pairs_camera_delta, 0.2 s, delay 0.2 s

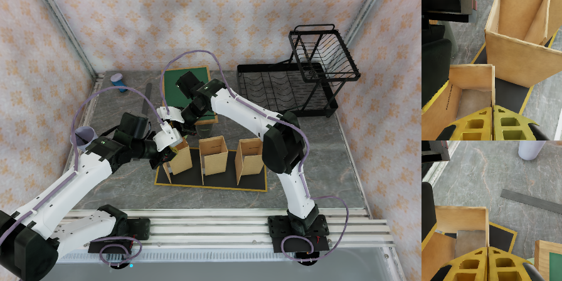R -136 -22 795, -67 56 48, -33 -81 48, 2. L -118 37 762, 64 9 76, 43 78 -46, 2. Camera 854, 0 -49 -87

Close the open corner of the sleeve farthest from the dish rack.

R: position x=+0 y=+0 z=+0 grip=-2 | L: position x=-8 y=-1 z=+1 rotation rx=+0.0 ry=+3.2 rz=+5.4 grip=-2
